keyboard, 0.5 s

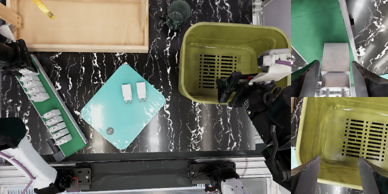R 253 460 55, -8 62 78, 99 0 10, 57. L -424 658 110, 0 100 -2, 96 1 29, 49. Camera 741, 4 100 1, 100 -4 0

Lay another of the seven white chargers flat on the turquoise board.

R> x1 L> r16 w1 i2 x24
